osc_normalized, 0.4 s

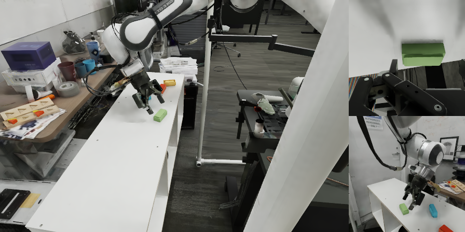R 575 9 38, -51 18 -84, -33 -94 0, 88. Camera 417 652 497, 11 -79 -60, -99 -14 0

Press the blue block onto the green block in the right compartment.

[0.210, -0.244, 0.038, -0.080, -0.171, -0.193, -0.99]
